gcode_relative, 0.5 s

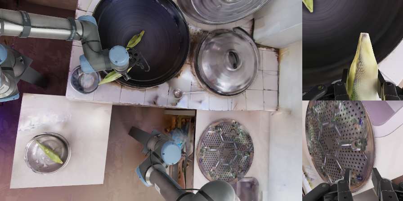R -99 -902 418, 65 -16 -74, -72 19 -67, 34. L 256 -40 448, 7 -18 -98, -47 -88 13, 40. Camera 3 2 1551, 17 -23 -96, 47 -83 28

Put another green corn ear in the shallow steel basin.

T1 G91 G1 X0.0 Y0.0 Z0.0 A0.0 B0.0 C0.0 S34.6
T2 G91 G1 X-125.5 Y3.8 Z-2.8 A2.1 B-1.9 C-25.9 S0.1
